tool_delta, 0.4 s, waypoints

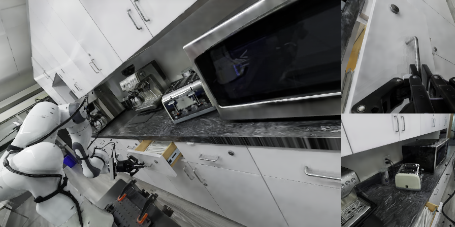R -516 496 853, 92 33 -18, -38 81 -44, 9. Camera 371, -20 32 93, 85 53 0

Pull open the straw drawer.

R554548459497500501491
